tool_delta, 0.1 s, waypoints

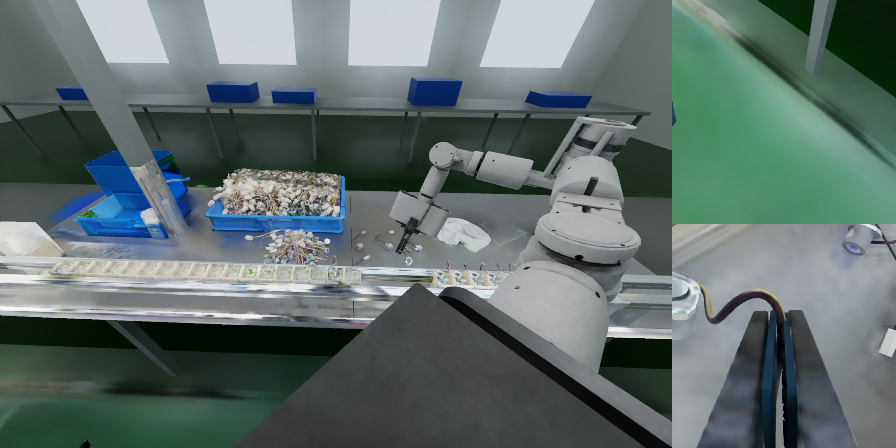R 221 542 554, -31 92 -25, -83 -13 54, 2. L -648 779 69, -49 67 56, 75 0 66, 94. Base. Head -40 38. Camera 668, 1 62 79, 100 -1 0

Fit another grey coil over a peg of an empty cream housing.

R544534489479523502498 L499500501500500500500 E501500
